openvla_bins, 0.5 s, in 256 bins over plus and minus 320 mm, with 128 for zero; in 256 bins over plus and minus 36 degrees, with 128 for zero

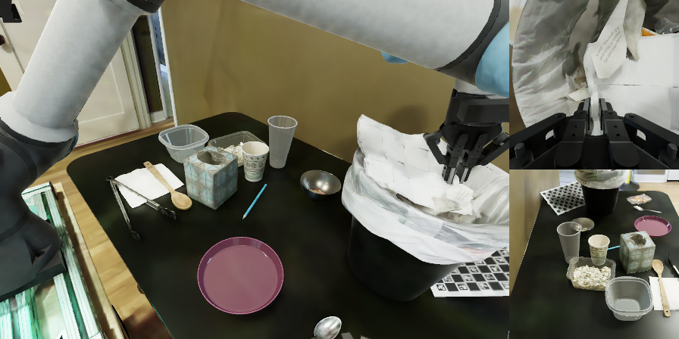R 373 7 479, 12 86 50, -96 -4 29, 10. Camera 528, 5 -82 -57

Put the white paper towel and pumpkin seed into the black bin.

130 131 128 128 131 130 0
